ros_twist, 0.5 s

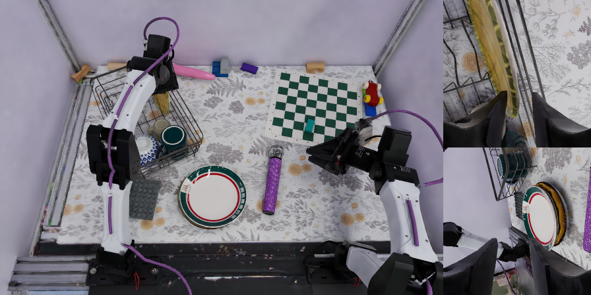R 261 -210 220, 59 73 -35, -13 -35 -93, 36. L 542 205 153, 62 1 -79, 19 -97 14, 26. Camera -161 46 979, 50 -1 -87, -1 -100 1

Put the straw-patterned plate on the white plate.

right_twist: {linear: {x: 0.000, y: 0.000, z: 0.000}, angular: {x: 0.00, y: 0.00, z: 0.00}}
right_gripper: {position: 0.036}
left_twist: {linear: {x: 0.000, y: -0.001, z: 0.001}, angular: {x: 0.00, y: 0.00, z: 0.00}}
left_gripper: {position: 0.026}
